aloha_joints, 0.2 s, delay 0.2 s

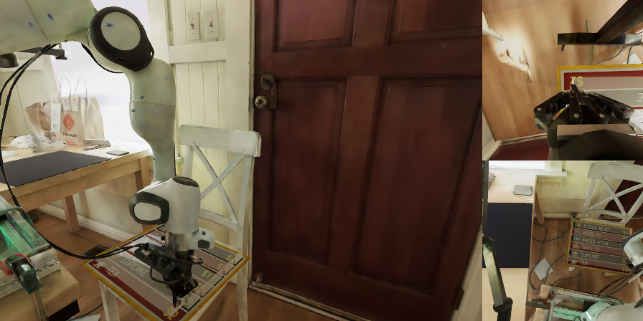R joints -21 72 -7 -115 35 178 -58, 303 -249 -241, -19 -1 -98, -2 100 0, 2. Camera -20 -708 325, 77 57 -29, 59 -81 -1
[-0.358, 1.264, -0.115, -2.004, 0.611, 3.113, -1.009, 0.02]

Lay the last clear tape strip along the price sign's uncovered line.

[-0.372, 1.298, -0.136, -1.965, 0.592, 3.090, -1.028, 0.00]
